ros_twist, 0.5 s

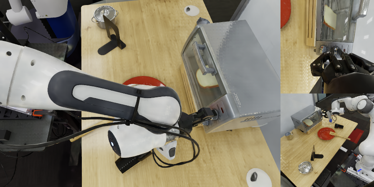R 817 -226 177, 87 32 -38, 36 11 93, 33. Camera 580 -418 747, 1 44 -90, 100 -2 0

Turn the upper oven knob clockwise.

twist: {linear: {x: -0.001, y: 0.000, z: 0.001}, angular: {x: 0.00, y: 0.00, z: 0.01}}
gripper: {position: 0.000}
